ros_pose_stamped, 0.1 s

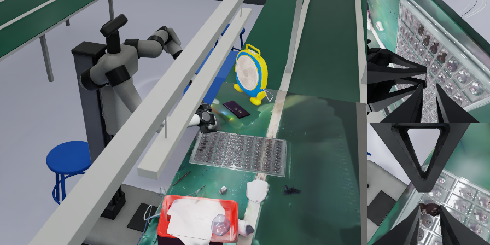R 368 190 73, -36 54 -76, 83 55 0, 24. L 340 221 87, 42 -62 -66, -37 55 -75, 15. Camera 825 -1459 1285, -27 78 -56, 94 33 0
right_pose: {position: {x: 0.3681, y: 0.1902, z: 0.0726}, orientation: {x: -0.445, y: -0.826, z: -0.165, w: 0.304}}
right_gripper: {position: 0.0240}
left_pose: {position: {x: 0.3404, y: 0.2206, z: 0.0872}, orientation: {x: -0.267, y: 0.871, z: -0.395, w: 0.122}}
left_gripper: {position: 0.0149}

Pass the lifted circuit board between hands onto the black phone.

right_pose: {position: {x: 0.3672, y: 0.1923, z: 0.0756}, orientation: {x: -0.442, y: -0.827, z: -0.163, w: 0.306}}
right_gripper: {position: 0.0195}
left_pose: {position: {x: 0.3453, y: 0.2219, z: 0.0918}, orientation: {x: -0.268, y: 0.871, z: -0.391, w: 0.127}}
left_gripper: {position: 0.0155}
